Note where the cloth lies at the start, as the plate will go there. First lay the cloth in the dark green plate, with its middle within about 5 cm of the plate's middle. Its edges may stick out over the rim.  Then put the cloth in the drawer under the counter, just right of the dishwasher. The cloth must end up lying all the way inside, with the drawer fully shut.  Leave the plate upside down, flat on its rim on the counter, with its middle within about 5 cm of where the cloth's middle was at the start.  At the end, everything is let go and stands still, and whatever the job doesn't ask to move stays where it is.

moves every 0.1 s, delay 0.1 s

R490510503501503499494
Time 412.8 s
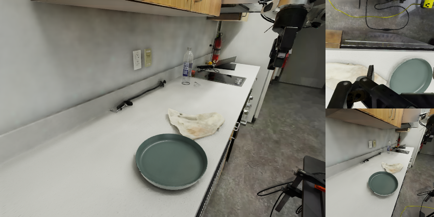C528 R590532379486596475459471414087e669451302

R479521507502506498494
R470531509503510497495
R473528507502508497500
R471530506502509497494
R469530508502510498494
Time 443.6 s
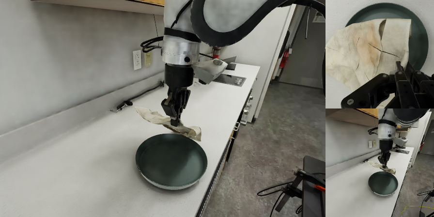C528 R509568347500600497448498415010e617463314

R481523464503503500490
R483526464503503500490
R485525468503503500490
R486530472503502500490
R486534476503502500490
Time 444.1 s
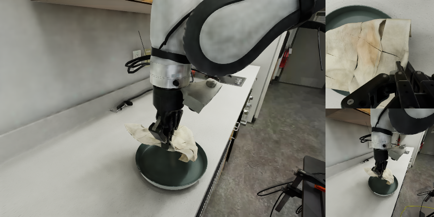C528 R504577334500600496447497415010e612466312

R489529483503502500490
R490532490503502500490
R491531495503502501490
R492531498503502501490
R494528499503502500490
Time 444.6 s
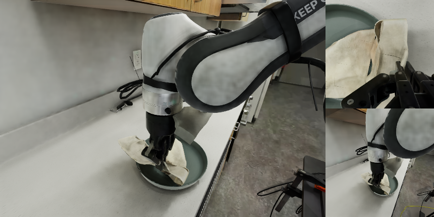C528 R501590329500600496447497415010e607471311

R495524500503502500490
R495520501503502500490
R495517501503502501490
R496515502503502501490
R497514502503502501490
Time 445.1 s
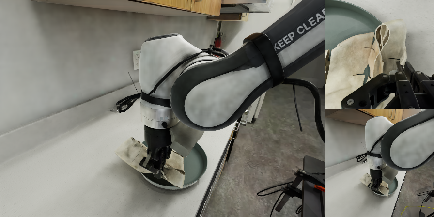C528 R500596329500600497447497415010e603473312

R498514502503502500490
R498515502503502500490
R499516502503502500490
R500515502503502500490
R501514502503502500490
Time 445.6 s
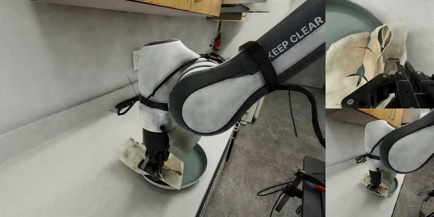C528 R499597330499600497447497415010e602474312

R502513502503502499515
R503512502503502499515
R504511502503502499515
R503509502503502499507
R502505502
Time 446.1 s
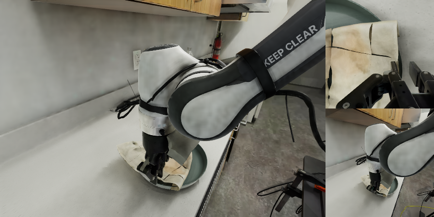C528 R499600330500600498446498416025e601476312

hold
hold
R500497499
R500496499
R501496499
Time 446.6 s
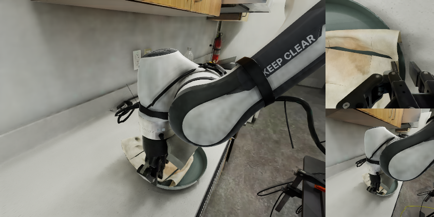C528 R499601330500600499445500416025e601476312

R501497500
R502497500
R502497500
R502497500
R502497500
R502498500
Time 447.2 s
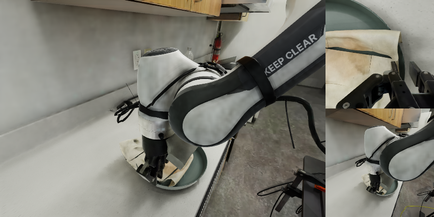C528 R499600330500600500445500416025e601476311

R503500499
R503501499
R503501499
R502500499
hold
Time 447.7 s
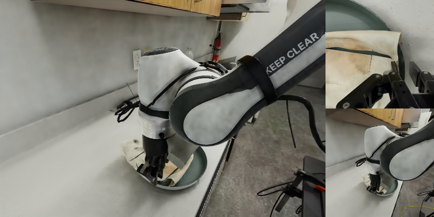C528 R499600330500600500445500416025e601475311

hold
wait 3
R501479502500500500506
R501458504500501500506
R509448511499504500507
R517445518499506500500
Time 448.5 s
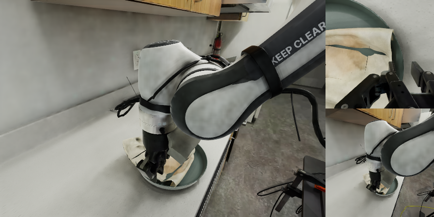C528 R500590332499600500444500417032e606472311

R527461525499509500500
R536478528498512501500
R537491525498512501500
R538499524497512501500
R535502524497513503500
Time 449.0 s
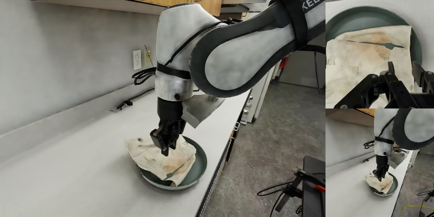C528 R512582343500600501434500425034e615464312

R534503525497514504500
R525503519498511504500
R525502519498511504500
R526501521498512504500
R529501525498513504500
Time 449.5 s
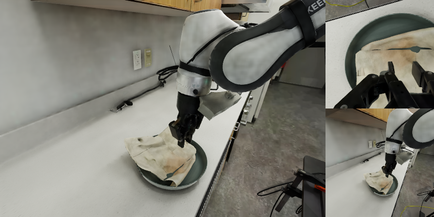C528 R522583352498600500425499433034e621461313

R522500520498510504500
R523500521499511504500
R524500522499512505500
R528501526499513505500
R522501521498510504500
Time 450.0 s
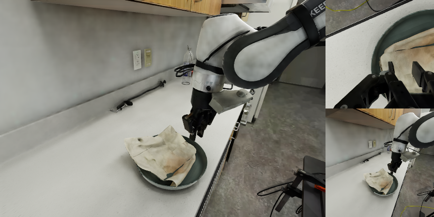C528 R535585363496600500416497445034e627458315

R523500523498511504500
R524500524499512505500
R527500528499513505500
R521500522499510504500
R522499524499511504500
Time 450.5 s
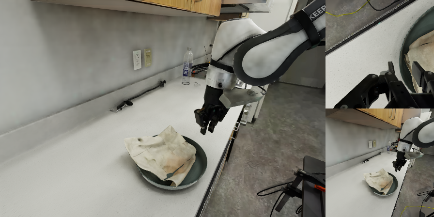C528 R546586372495600500410495457034e632456316

R522499525500511505500
R526500529500513505500
R520500524500510504500
R522499525500511504500
R522499527500512505500
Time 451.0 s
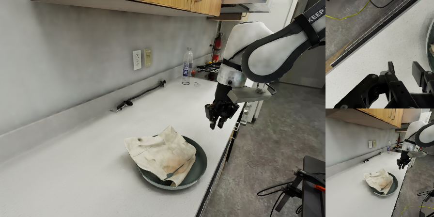C528 R557587381493600501405493469034e636455317

R526499531500513505500
R520499525500510504500
R522499527500510504500
R522499528500511504500
R527500532500512505500
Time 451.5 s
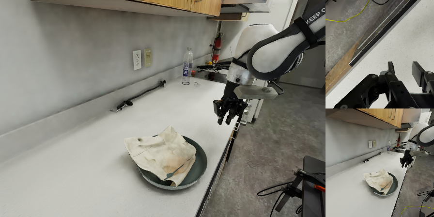C528 R568588390491600501402491483034e639455319

R520499527500510504500
R522499529501509504500
R523499530501510504500
R527499534501511505500
R521499529501508504500
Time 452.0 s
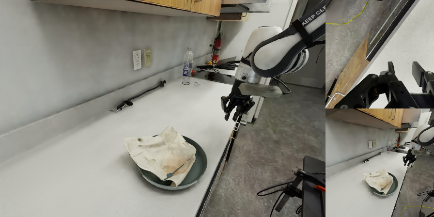C528 R577589399489599502401489497034e641455321

R523499531501508504500
R524500533501509504500
R528501537501510504500
R522502532502507503500
R523503534502508503500
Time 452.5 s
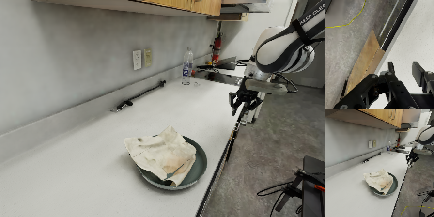C528 R590588409487599503402486511034e643455323

R523504536502509503500
R528505540501510503500
R522505536502507502500
R523504540502508501500
R523504542502509502500
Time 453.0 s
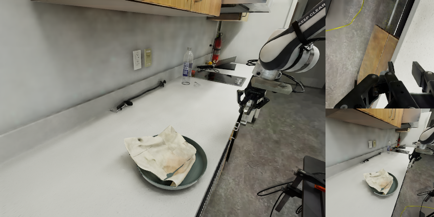C528 R600589416485599504404484523034e643455325

R527504547502510502500
R521504541502507501500
R523506542502507502500
R523508543502508503500
R526509544502509504500
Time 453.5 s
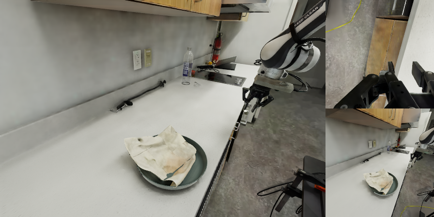C528 R609591425483598507408482536034e642457329

R529513547503509505500
R530517548504509506500
R524517544504507505500
R522523543506506507500
R519528543507506509500
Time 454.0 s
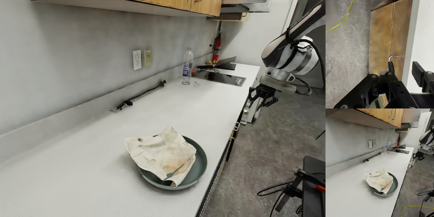C528 R621595436477597511416475547034e641461337

R514525538507504508500
R515531537508503509500
R513535538510503511500
R509531533509502510500
R509537532510501511500
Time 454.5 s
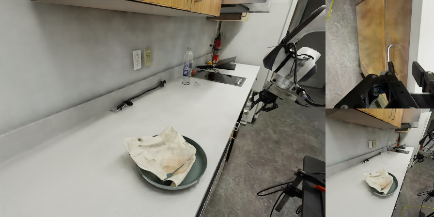C528 R628604443465592520424460551034e642466346

R506541531512500513500
R503538529511500512500
R503542527512499514500
R501542527512499515500
R500540527512499515500
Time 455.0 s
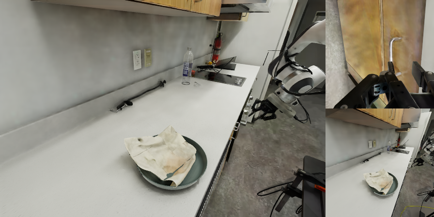C528 R630619447450581531433442546034e646475358

R500531525510499511500
R499527524509499509500
R497522523509499509500
R496520521508499508500
R497520520508500508500
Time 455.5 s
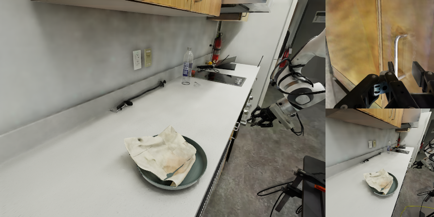C528 R631627450442573536439432542034e649482365

R499518519507500507500
R499517518507500506500
R499516517507500506500
R499515517507500506500
R499515517506500506500
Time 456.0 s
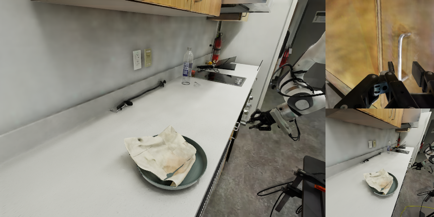C528 R631631451438569538443428539034e651486368

R499512516506500504500
R499509516505501503500
R498507515505501502500
R497505514504501502500
R498505514504500502500
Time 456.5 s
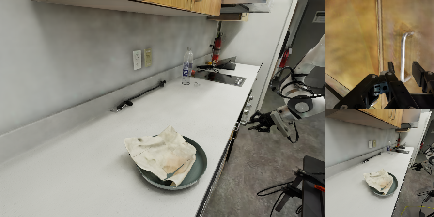C528 R631632452437567539445426538034e652489370

R499505513504500502500
R500505511503500502500
R501505508
R500503504
R499501502
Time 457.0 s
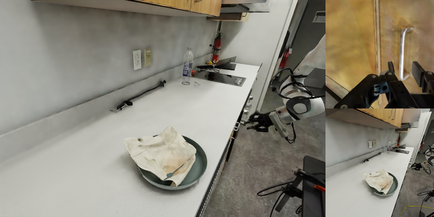C528 R631634455436565541446424536034e653491371

hold
R498498499
R499498498
R500498498
R500498498
R500498498
R500498498
R500498498
R500499498
R500498498
R500498498
R501499498
R501499498
R501499498
R501500498
R501500498
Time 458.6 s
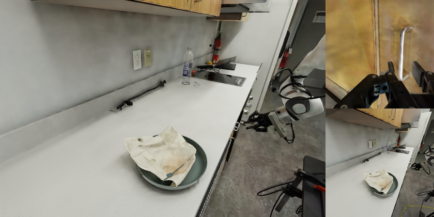C528 R631634455435564541446424535034e653491372

R501500499
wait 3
R493506504
R488511507
R484514509
R487515510
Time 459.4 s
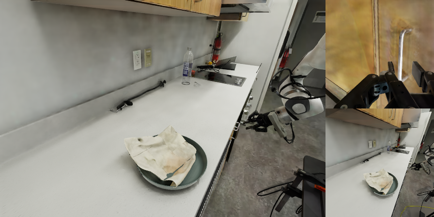C528 R629634455435564540446424535034e652491372

R489517512
R491518514
R492518515
R492518515
R492518514
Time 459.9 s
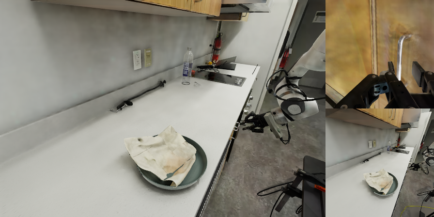C528 R625636456435564540446424535034e650493373

R492518514
R492517514
R493516513
R495514512
R497512511
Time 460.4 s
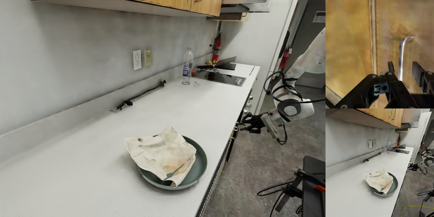C528 R623638457435565540446424535034e649496374

R498511510
R499510510
R498509508
R499507506
R501504503
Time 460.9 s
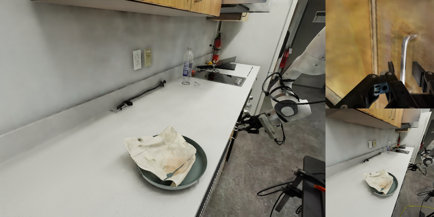C528 R622641459436565540446424536034e649498375

R502501502
R502498501
R501497500
R499497499
R499498498
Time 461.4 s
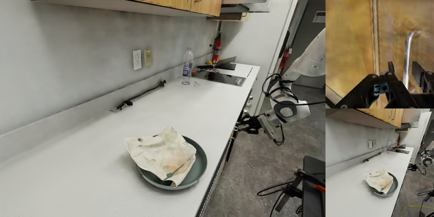C528 R623641460436565541446424536034e650499375

R499498497
R499498498
R500498498
R500498498
R500498498
R500498498
R500498498
R500498498
R500499497
R500499497
R500499497
R500500497
R500500498
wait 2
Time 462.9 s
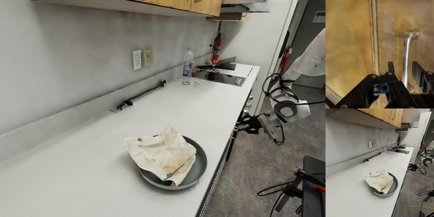C528 R622641459436565541446424536034e650498375

hold
R500500500501500500466
R500500500501500500466
R500500500500500500469
R500500501500500500479
